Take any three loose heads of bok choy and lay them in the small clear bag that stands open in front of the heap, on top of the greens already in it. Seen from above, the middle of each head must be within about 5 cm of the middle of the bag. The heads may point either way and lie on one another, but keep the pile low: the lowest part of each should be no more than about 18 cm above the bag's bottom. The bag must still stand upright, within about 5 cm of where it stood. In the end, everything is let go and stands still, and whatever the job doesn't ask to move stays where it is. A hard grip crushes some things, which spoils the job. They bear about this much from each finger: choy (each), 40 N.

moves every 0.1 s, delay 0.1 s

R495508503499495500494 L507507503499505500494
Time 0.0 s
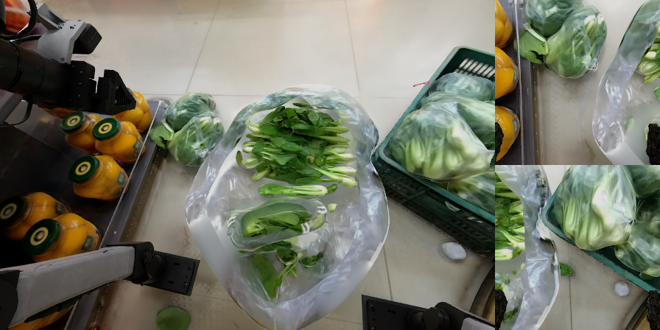C562 R596567288507588548598503481094 L429564321508587548598502479094

R490516507497490500494 L513513506498511501494
R479534514495478500488 L528528512496523502488
R470544523494468500488 L541538519495533503488
R463557530493460499488 L553548526495543503488
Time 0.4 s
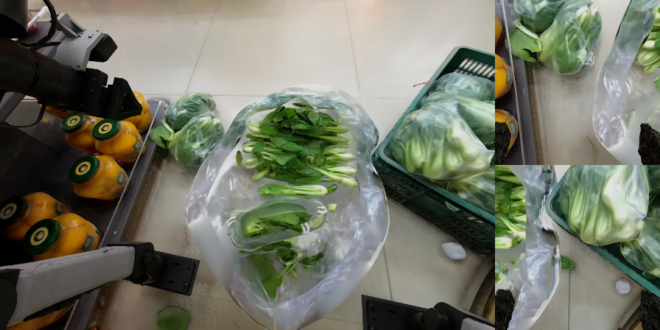C562 R591577289500592540600502496078 L434572322512591540593504464078

R459561535494455499488 L559551530495549503488
R456563537495452498488 L562552531497552503488
R456563537496450497488 L563552530498554503492
R456563537497450496488 L564553528499555504500
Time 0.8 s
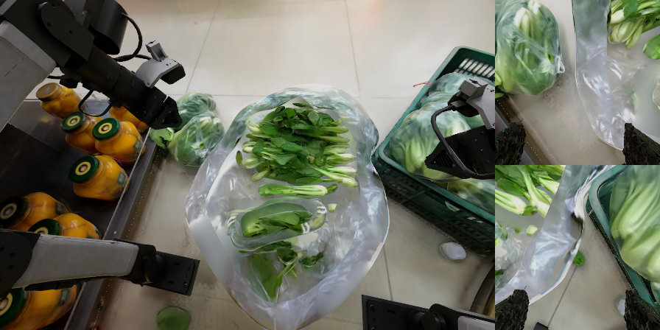C562 R579599297486596524591503541061 L451590331521595522566502425063

R456564536497450496493 L563553527500555504500
R459561534498453495500 L563550528502555504500
R462558531498455495500 L563546530504555503500
R471544523500465496500 L559542527505551503500
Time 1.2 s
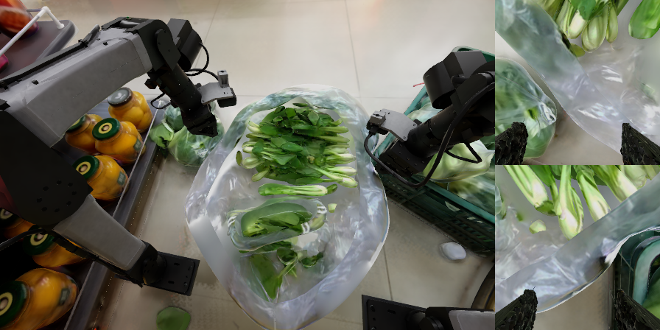C562 R565620307482598508562505578054 L470610338521598504517501401062

R480531518501473496500 L553541524504548504500
R491513513503484497500 L539532517504538503500
R496504509503490498500 L527523513503530503500
R499499506502495499500 L512511506502519502500
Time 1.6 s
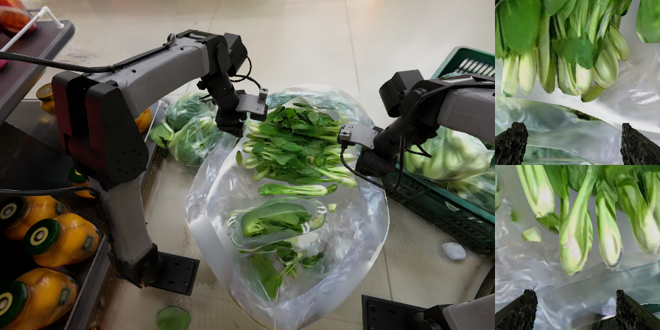C562 R561629310483598505544503590054 L485623345519598499476504403062

R499499504500497499500 L506503504501511501500
R499499503 L502501499499506501500
R498499502 L501501498499504501500
R498499501 L501502497498503501500
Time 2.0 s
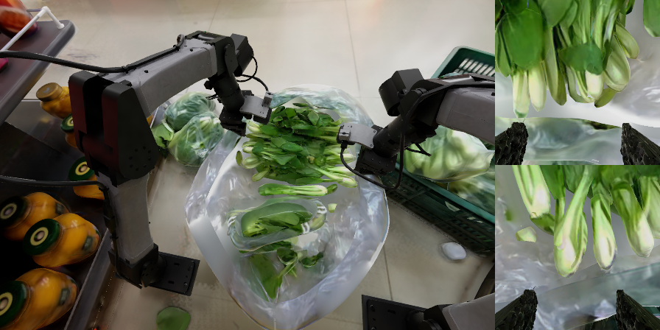C562 R561628312484598506543501590054 L486623347519598501469507405062

R498499499 L501503496498503501500
R499500498 L501503496497502501500
R500500496 L500503495497501501500
R500501495 L499502495
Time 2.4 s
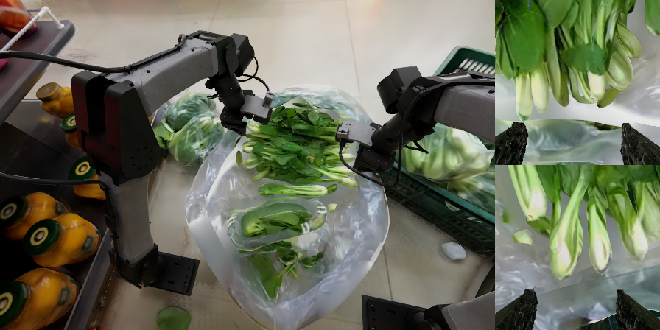C562 R560628313484598507542501591054 L487624347518598500467506406062

R500501495 L498500494
R500500496 L499500496
R500500497 L500500497
hold
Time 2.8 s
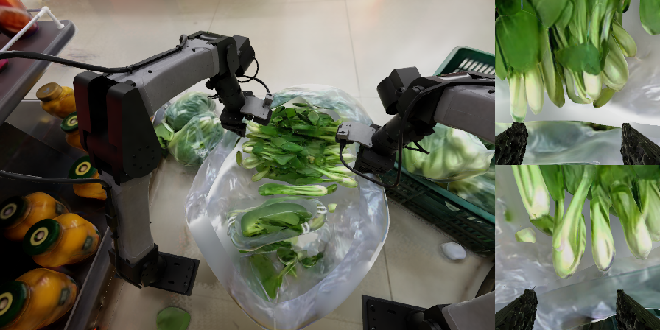C562 R560628312484599505542502591054 L486624346517598499467504406062

hold
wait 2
L501507499501500502500
L501515498501499504500
L501532497503499507500
